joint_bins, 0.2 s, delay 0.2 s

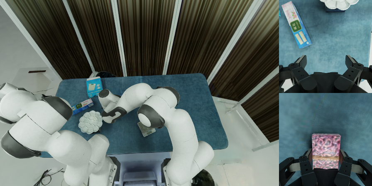R joints 36 35 17 -113 -17 146 83, 376 234 26, 0 1 -100, -90 -43 0, 56. L joints 60 1 -4 -128 -10 117 97, 292 621 210, 2 -26 -96, -99 -16 3, 85. Camera -120 -21 1119, 55 3 -84, 3 -100 -2

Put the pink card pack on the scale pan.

115 101 131 92 139 139 113 47 128 128 128 128 128 128 128 255
